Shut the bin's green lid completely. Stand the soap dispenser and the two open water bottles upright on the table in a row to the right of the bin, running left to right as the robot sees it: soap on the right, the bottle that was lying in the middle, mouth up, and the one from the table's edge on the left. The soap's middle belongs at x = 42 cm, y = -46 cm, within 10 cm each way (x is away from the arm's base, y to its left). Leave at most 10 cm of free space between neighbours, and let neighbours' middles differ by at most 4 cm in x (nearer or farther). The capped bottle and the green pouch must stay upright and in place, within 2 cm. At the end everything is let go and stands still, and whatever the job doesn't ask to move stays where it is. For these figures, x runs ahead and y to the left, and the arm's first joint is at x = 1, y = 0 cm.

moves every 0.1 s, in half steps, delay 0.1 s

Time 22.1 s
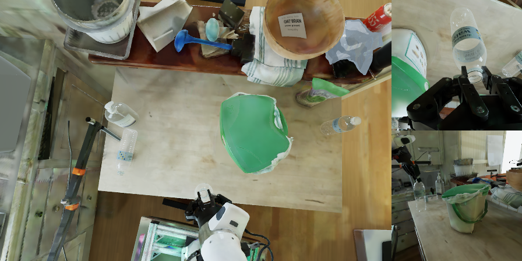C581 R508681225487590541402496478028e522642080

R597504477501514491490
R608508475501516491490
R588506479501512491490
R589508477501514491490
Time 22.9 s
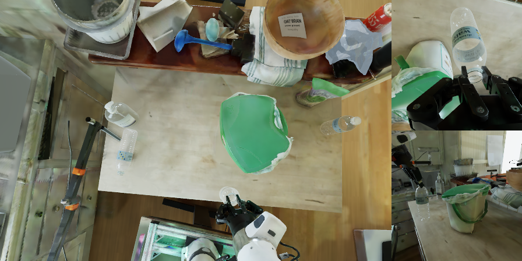C581 R531684221492590542401496489028e514645077

R597508487499516492490
R612510490500518490490
R596506496500514490490
R601508502500516490490
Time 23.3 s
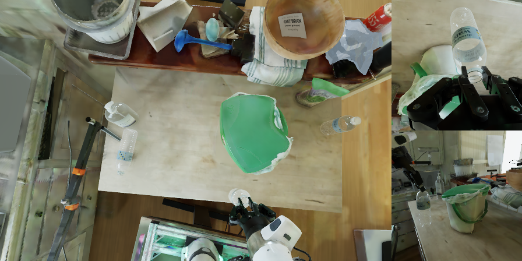C581 R541687219494590543400496494028e513645077

R607510507499516492490
R621514509497518490490
R601512505497514490490
R602512511494516491490
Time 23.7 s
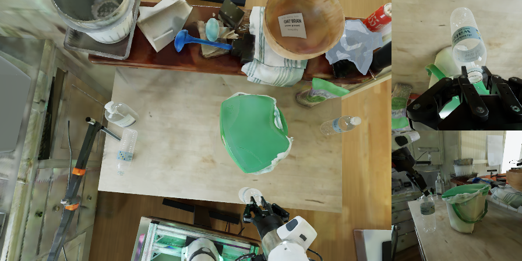C581 R551689220496590544400496500028e512641079

R608512517495516489490
R619516522495518489490
R601512517495514489490
R600514521494514491490
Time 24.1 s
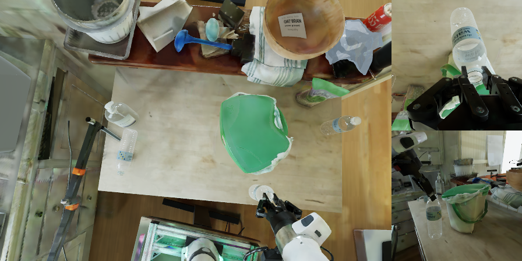C581 R562691222499589545400496506028e513634084

R603514531494514491490
R608514537494516491490
R592512533494512491490
R586514531494512491490
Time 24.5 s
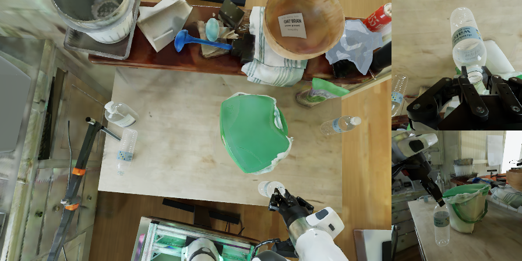C581 R573694226501590544401495512028e517626091

R577516530495514489490
R572516526495514489490
R564514523497514490490
R558510521496512492490
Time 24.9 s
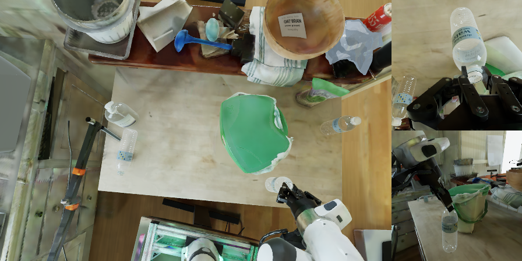C581 R580698230504590543401496517028e520620099

R547502516497512493490
R537502514497510493490
R528504510497508493490
R524508507499508494490
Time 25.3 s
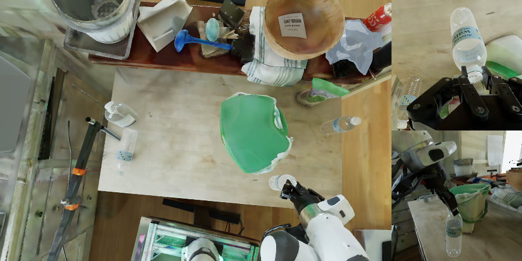C581 R584700232506591542402497519028e522617104

R523508506499508494490
R521508505499506494490
R517508504502506494490
R517504504502506494490
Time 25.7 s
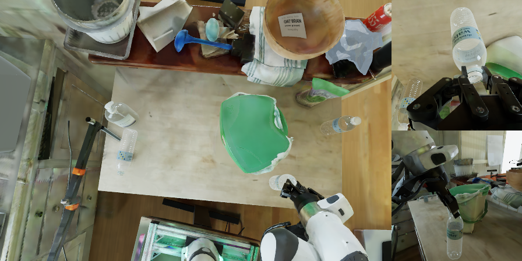C581 R585702232506591541402497520028e523616106

R515502503502506494490
R513500502499504494490
R513500502499504494490
R512500501499504494490
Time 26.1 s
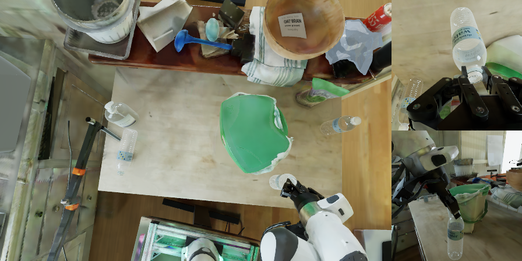C581 R586702232506591542402497520028e523616106

R513500502499504494490
R512500501499504494490
R509500501
R504500501
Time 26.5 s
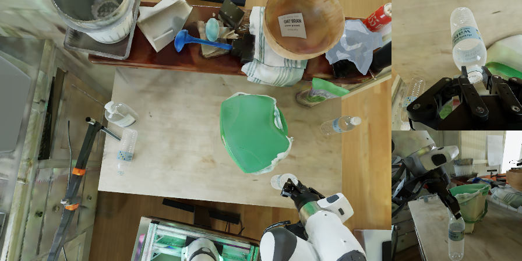C581 R587702232508591542402499521028e523615106

hold
hold
hold
hold
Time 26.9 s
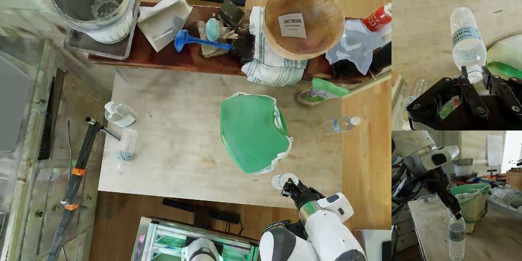C581 R587702233509591541402500522028e523615107

R501500498500500500529
R501500498500500500529
R501500498500500500529
R500500500500500500522
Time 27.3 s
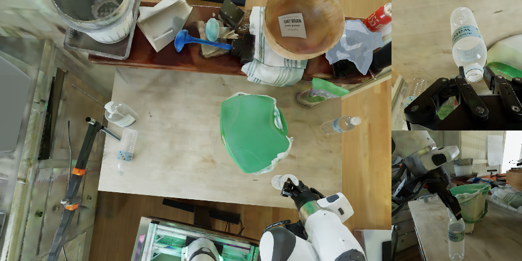C581 R587703232509591541402500522041e523615107

R500498500502500501512
hold
hold
hold
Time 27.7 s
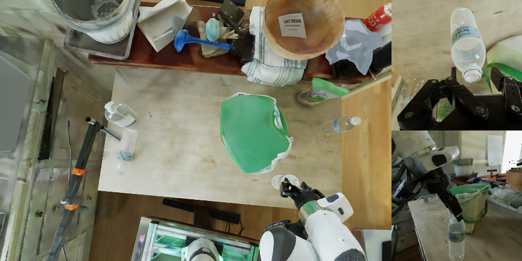C581 R587703232509591541402500522058e523615107

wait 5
R494460501
R490424500
R462420502
R433428502
R411446498
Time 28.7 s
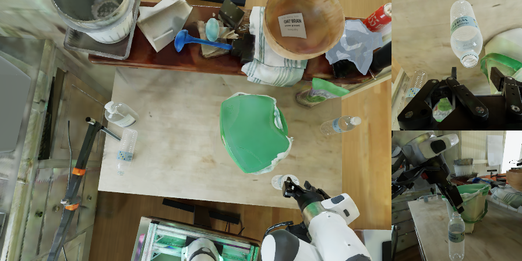C581 R586695234510590543402501521057e522617104

R423468495
R417484493495502504500
R410494493495502504500
R399496495495502504500
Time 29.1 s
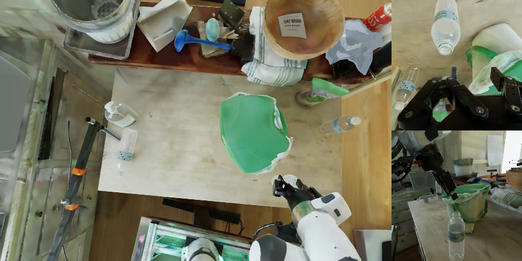C581 R575688236510590543402501521057e519619100

R415498492
R414500491
R411502491495504504500
R401502492495504504500
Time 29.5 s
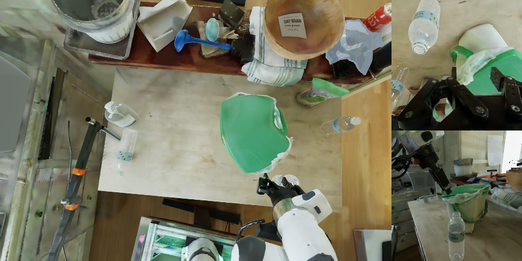C581 R563687237510590543402501521057e517621097

R416504490
R415506492
R410510493
R399510498
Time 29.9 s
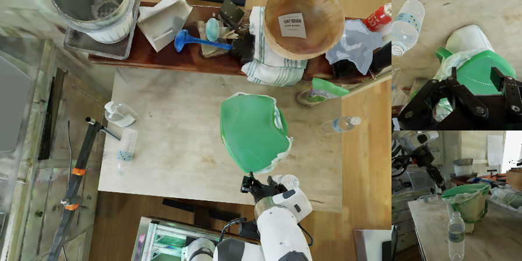C581 R551686239510590543402501522057e515622095

R413510495
R413512495
R410516496
R399518498
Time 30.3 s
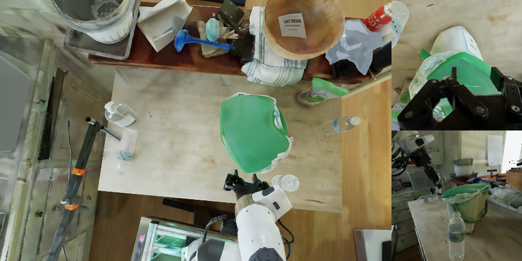C581 R539686240510590543402501522057e514623094

R416516495
R416518495
R415522496496502502500
R403524498
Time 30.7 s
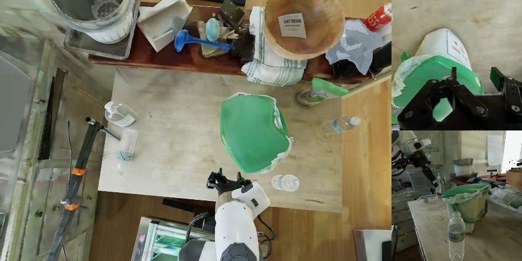C581 R527688241510590543402500521057e515623094

R420522500
R418524501
R415528506
R405534509498502503500
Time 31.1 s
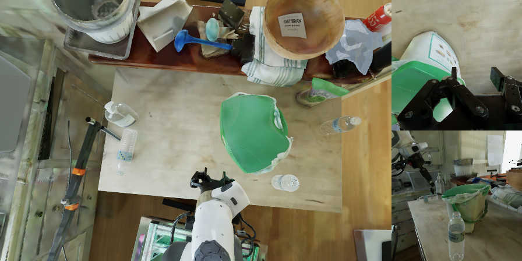C581 R515689242510590543402500521057e516622095

R421532508
R421536508498502503506
R415538509498502503506
R405542509498502503505
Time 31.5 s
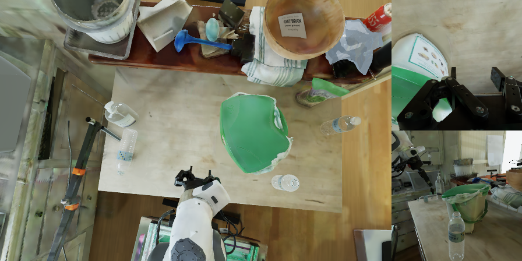C581 R503691243509589544402499521061e516621097

R422538506
R422542506498502503505
R418544506499504504505
R408546506
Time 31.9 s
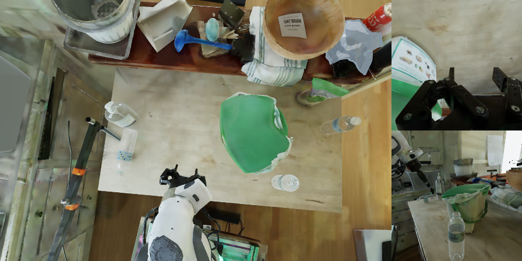C581 R491695245508589546402498521067e515618101

R422544504
R420546503499502504500
R416546505501502506500
R407548503503502507500
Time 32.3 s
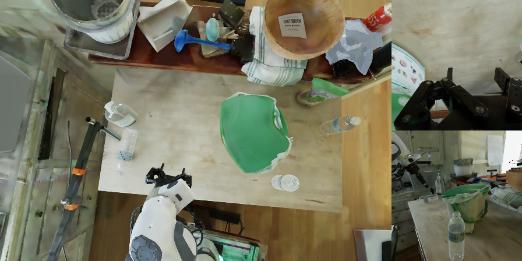C581 R480698246507587548402496521069e513614106

R424546500501502506500
R422548496503502507508
R419550497504504508508
R410554496506504509506
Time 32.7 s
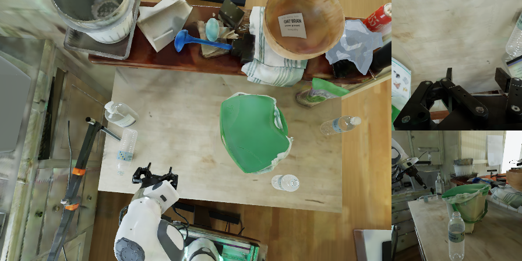C581 R468702246504585552402492520074e510612110

R432550496504504508500
R433552497507504507500
R432554499509504509500
R425558496513504509500
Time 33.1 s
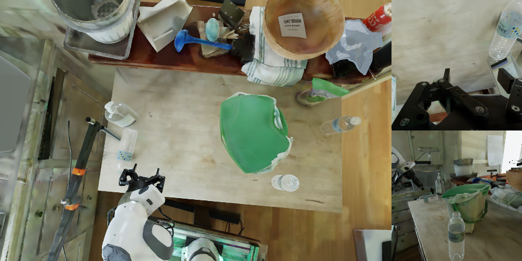C581 R455707246500582557403486520077e504610114

R440552495508504506500
R440556495510504507508
R436554494513504509508
R433554495515504510507
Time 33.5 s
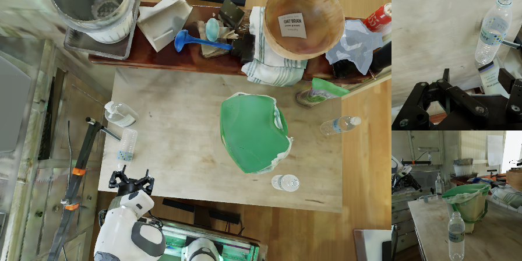C581 R444712245496578563404480520082e494610116

R440552495513504509500
R452544496511504508500
R461532500511504505500
R469522503512504504500
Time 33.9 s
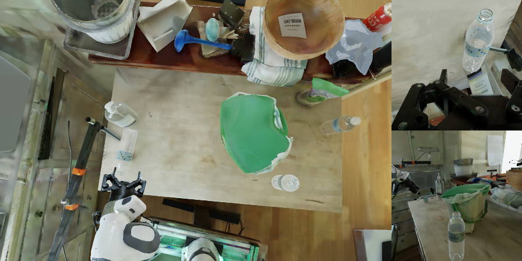C581 R435719243492573568406473518085e482613116

R475518504510504502500
R480514503509504501500
R482512505508504503500
R482512505508504503500
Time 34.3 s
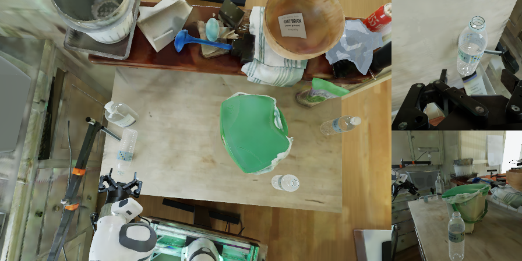C581 R431721243491570571406470517085e475617115

R483512503508504503500
R485512504508504503500
R489508505506504502500
R494506505506504502500
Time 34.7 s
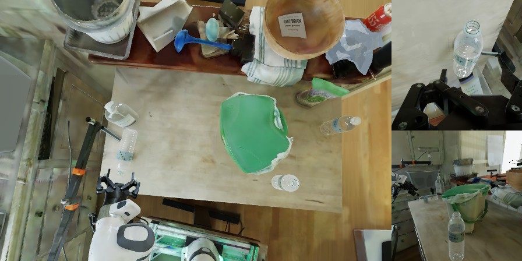C581 R428723242490568573406469516085e471620113

R495504507
R498504506
R498504506
R499504504
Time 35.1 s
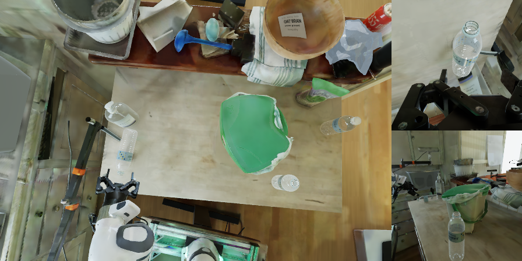C581 R428723243490567574407468516085e469621112

R498504503
R498502503
hold
hold
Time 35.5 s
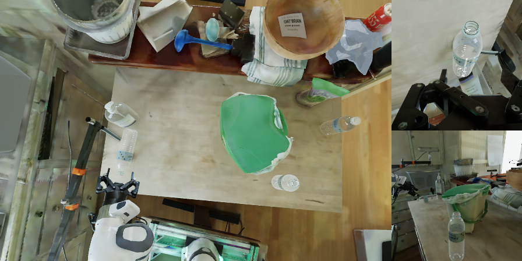C581 R428723243490566574407468517085e468622112

hold
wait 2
R498520510
R494538523
R493552534497502500500
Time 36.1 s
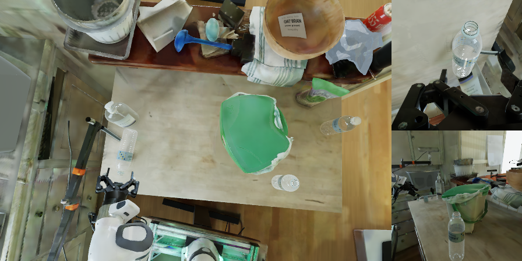C581 R427724244490566574407467517085e466623113

R492556543
R488556545
R483556545
R484548540
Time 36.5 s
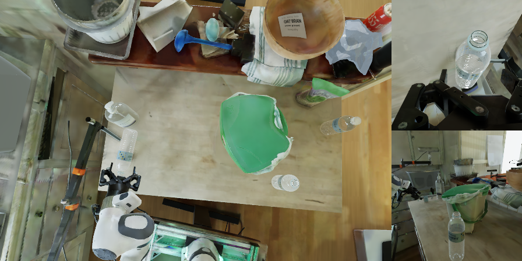C581 R427734249491568573407468518085e456627121

R483538535
R485526528
R485516521
R484506516
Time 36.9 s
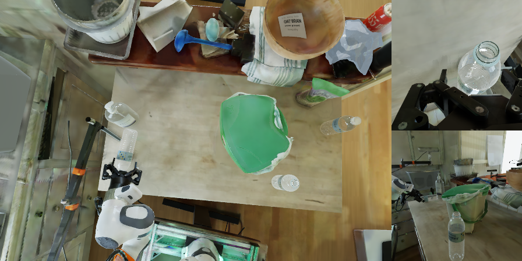C581 R426741253492568573407468519085e448632127

R486502512
R487496508
R488496506
R489494505503498502460
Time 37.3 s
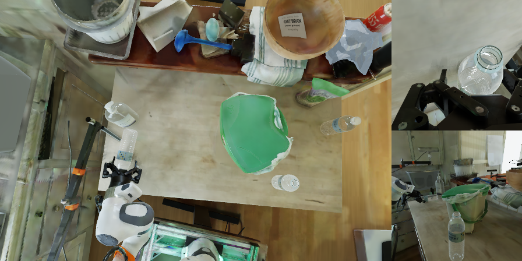C581 R425743255492568573407468519085e446634129

R489492505503498502460
R491492506503498502460
R491492506502500501460
R492492504502500501460
